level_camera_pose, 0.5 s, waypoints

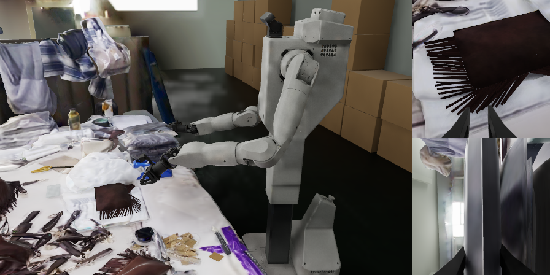R -288 798 2380, -99 0 10, 0 100 -1, 24. L -304 794 1555, -76 65 -1, 0 2 100, 18. Base. Camera 940, 0 34 94, 100 0 0
R428700845401500510500600499024 L424698639424565499500502600018 B500500500

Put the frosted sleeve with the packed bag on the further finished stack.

R430694846401496510496600501080 L410705646423564499500501600020
